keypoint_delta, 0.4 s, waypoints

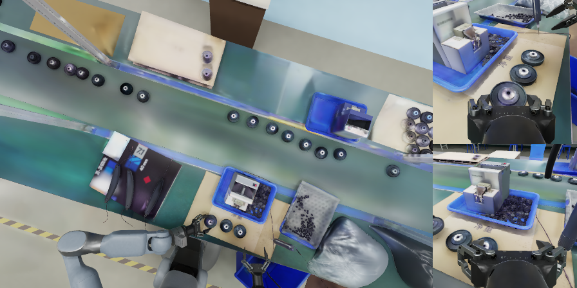R 208 985 -511, 2 58 81, 100 1 -4, 103. L -34 1043 -402, 76 64 7, 9 1 -100, 74. Camera 1082, 0 100 5, 100 0 0

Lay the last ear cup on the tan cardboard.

L511527497500500478497501520
